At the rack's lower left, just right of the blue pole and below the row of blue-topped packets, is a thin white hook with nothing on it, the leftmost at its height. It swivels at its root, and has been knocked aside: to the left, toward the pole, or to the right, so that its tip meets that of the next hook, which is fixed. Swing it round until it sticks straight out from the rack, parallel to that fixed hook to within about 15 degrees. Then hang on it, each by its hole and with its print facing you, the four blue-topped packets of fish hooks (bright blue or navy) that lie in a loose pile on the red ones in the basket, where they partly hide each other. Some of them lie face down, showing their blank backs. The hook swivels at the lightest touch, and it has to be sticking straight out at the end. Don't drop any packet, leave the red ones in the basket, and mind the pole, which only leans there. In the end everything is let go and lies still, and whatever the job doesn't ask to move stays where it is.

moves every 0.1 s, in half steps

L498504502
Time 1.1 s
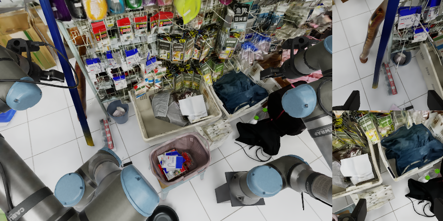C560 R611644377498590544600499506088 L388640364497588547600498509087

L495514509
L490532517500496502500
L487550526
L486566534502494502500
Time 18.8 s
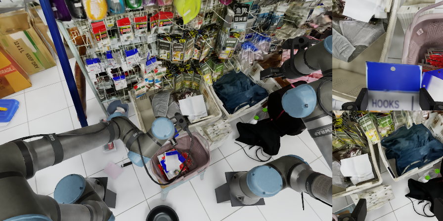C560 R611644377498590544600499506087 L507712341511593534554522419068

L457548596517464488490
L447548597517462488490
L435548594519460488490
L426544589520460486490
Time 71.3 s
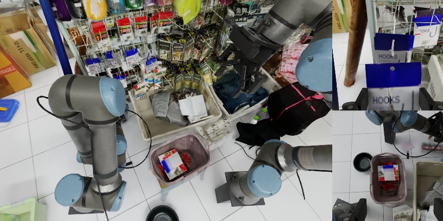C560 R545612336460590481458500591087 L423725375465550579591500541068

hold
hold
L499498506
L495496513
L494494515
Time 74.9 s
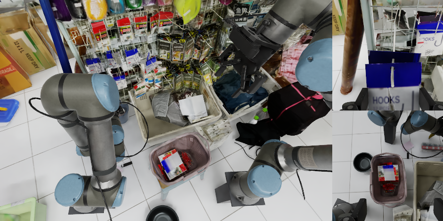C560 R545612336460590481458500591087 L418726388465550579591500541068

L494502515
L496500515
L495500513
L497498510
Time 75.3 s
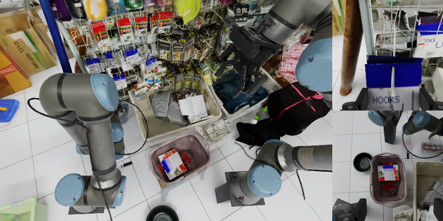C560 R545612336460590481458500591087 L417726390465550579591500541068

L497498508
L497498508
L497498510
L497498510
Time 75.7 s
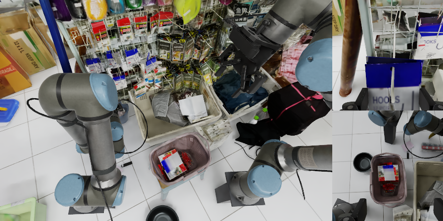C560 R545612336460590481458500591087 L417726392465550579591500541068

L497498508
L497498506
L497498506
L497498506
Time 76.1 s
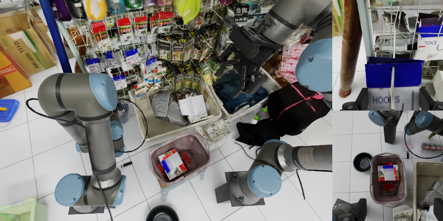C560 R545612336460590481458500591087 L417726393465550579591500541068

L498498504500500500520
L500498502500500500520
L500498500500500500520
L500498500500500500510
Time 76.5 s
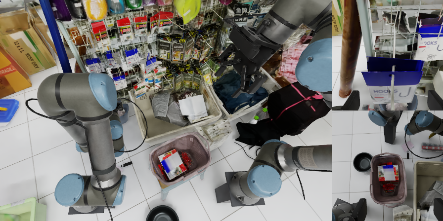C560 R545612336460590481458500591087 L416726393465550579591500541087

hold
hold
hold
hold
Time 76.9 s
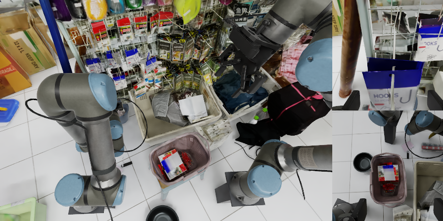C560 R545612336460590481458500591087 L416726393465550579591500541087

hold
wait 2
L502492496
L503484494
L501486494
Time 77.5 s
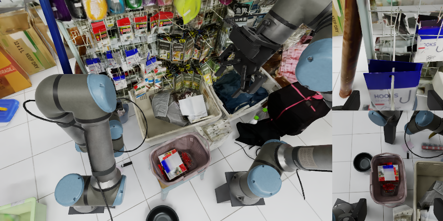C560 R545612336460590481458500591087 L417724393465550579591500540087

L500494498
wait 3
L502498498
L507492487496500496500
L515484474489500495500
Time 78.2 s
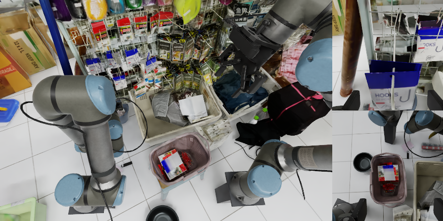C560 R545612336460590481458500591087 L417723391465552578591500541087

L521478459485500492500
L524478447483498492500
L521482435481498490500
L521486435483498492500
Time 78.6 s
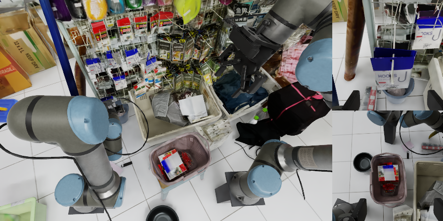C560 R545612336460590481458500591087 L421719381468563571591500541087

L515492442485498494500
L511496460492498497500
L504498481
L502500496
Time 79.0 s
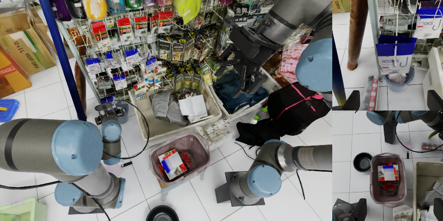C560 R545612336460590481458500591087 L423719375469567567591500542087

hold
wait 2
R492510503
R471540509499498494500
R440584517501496488500
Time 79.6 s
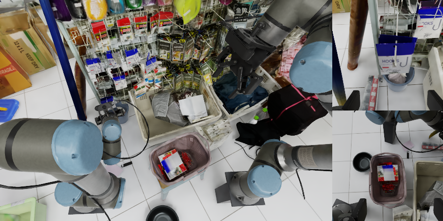C560 R544614337461590481458501591087 L423719375469567567591500542087

R411632517502494482500
R392672509503494477500
R384704492505494475500
R388728473507492473500
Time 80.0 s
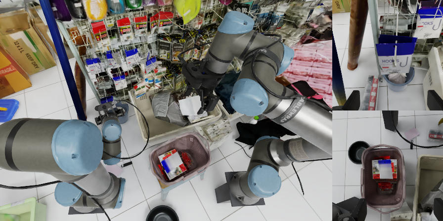C560 R523648338476595482454505589087 L423719375469567567591500542087

R404740451511492475500
R426744436513490474500
R451734427518490478500
R477716426518490480500
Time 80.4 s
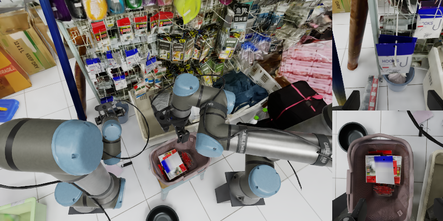C560 R510691327492599490450505586087 L423719375469567567591500542087

R498688432518492484500
R512652444515494488500
R517614458513494490500
R515568474507496495500
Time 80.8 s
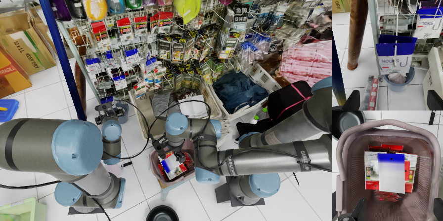C560 R512718317500600499446500584087 L423719375469567567591500542087

R507530489
R502506500
hold
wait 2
R498516500
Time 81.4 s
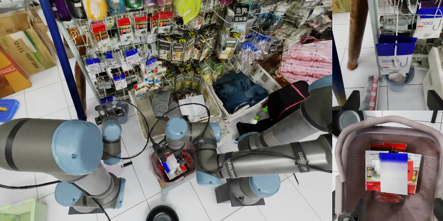C560 R513720316500600500446500584087 L423719375469567567591500542087

R494554501
R494602501
R500626500500498500500
R510620499
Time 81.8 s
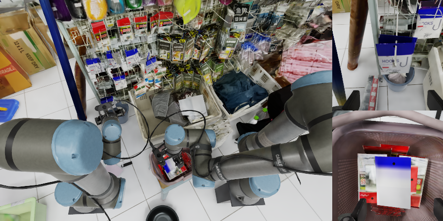C560 R512737316500600500446500584087 L423719375469567567591500542087

R512584499
R508542499
R504512500
hold
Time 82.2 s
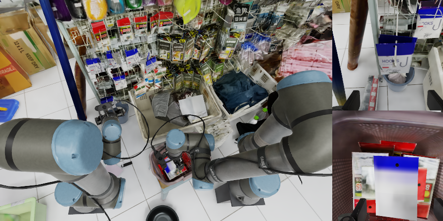C560 R513745316500600500445500584087 L423719375469567567591500542087

hold
hold
hold
R500512500500498500491
R502524500502498500491
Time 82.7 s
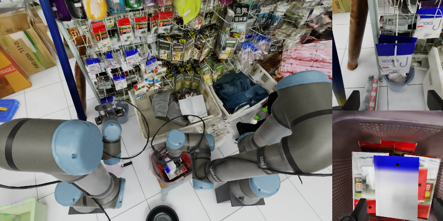C560 R513746316500600500445500583083 L423719375469567567591500542087

R504532502502498500492
R504530502
R502528502
R502528502
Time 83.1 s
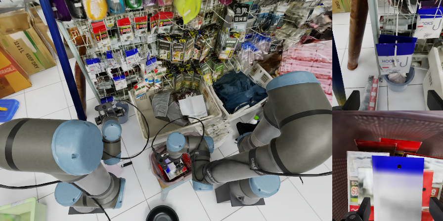C560 R513751316499600501444499583078 L423719375469567567591500542087

R504522502
R504520502
R502518500
R500514500
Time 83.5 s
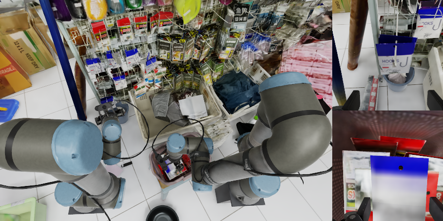C560 R514754316500600501444499583078 L423719375469567567591500542087

R500510500
R500508500
R502508500
R502504500
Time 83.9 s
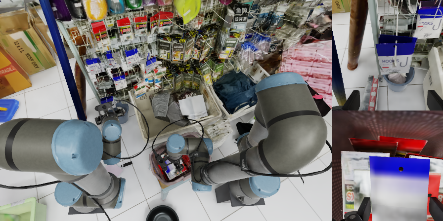C560 R514756316499600501444499583078 L423719375469567567591500542087

R502502500500500500475
R500502500500500500475
R500502500500500500476
R502502500500500500483
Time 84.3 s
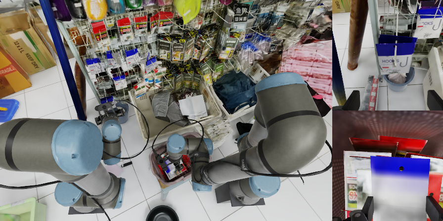C560 R514756316499600501444499583071 L423719375469567567591500542087

R502500500500500500483
R502500500500500500483
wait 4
R500496500
R500492500
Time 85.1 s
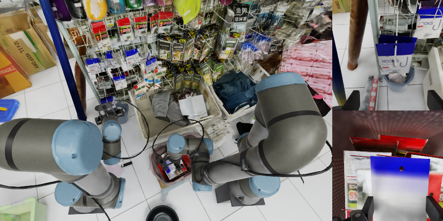C560 R514756316500600501444499583071 L423719375469567567591500542087

R498480500
R496472500
R496464500
R498468500
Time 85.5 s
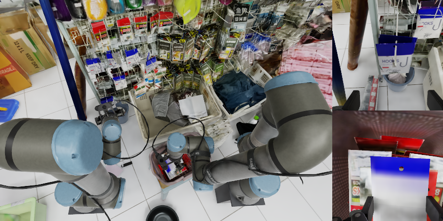C560 R514751316500600501444499583071 L423719375469567567591500542087

R496480500
R496492500
hold
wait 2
R504474518
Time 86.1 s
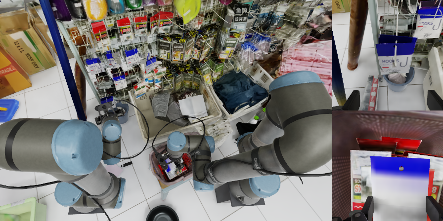C560 R514749316500600501444499583071 L423719375469567567591500542087

R524418552496498504490
R552368580495496509490
R557378572495494511490
R532434536499496506490
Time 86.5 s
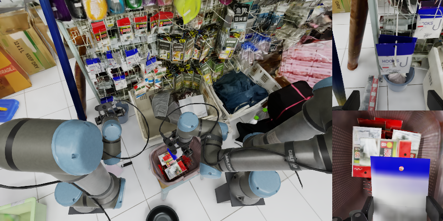C560 R522730328495600498442499582071 L423719375469567567591500542087

R509482509
hold
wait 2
R491480505498498504490
R468418516497494512490
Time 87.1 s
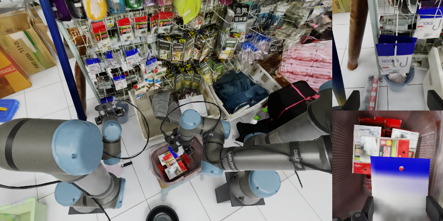C560 R522727329494600498441498581071 L423719375469567567591500542087

R445330533495488527490
R447242545497482541490
R478184549500476548490
R500284530502484532490
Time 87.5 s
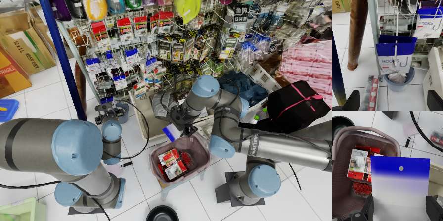C560 R514682336471595495435484574071 L423719375469567567591500542087

R530282519506484532490
R559276505510484533490
R553300506509486529490
R556354495509490521490
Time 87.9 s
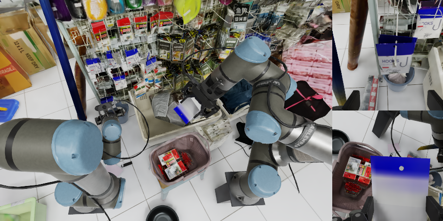C560 R523647338455589496432469567071 L423719375469567567591500542087

R541404493506492513490
R534418494505494511490
R508482497
hold
